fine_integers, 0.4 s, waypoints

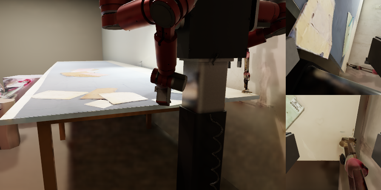R 298 -434 169, -3 -3 -100, 3 -100 3, 78. L 85 133 71, 73 -55 -40, 32 -24 92, 77. Camera -811 572 273, 92 -32 -21, -32 -95 0
29805,-43443,16901,31066,521,-405,7797,8479,13346,7056,18212,9091,5918,7747

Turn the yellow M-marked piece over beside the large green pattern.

29805,-43443,16901,31066,521,-405,7678,7930,13816,5270,17160,8550,6336,7779
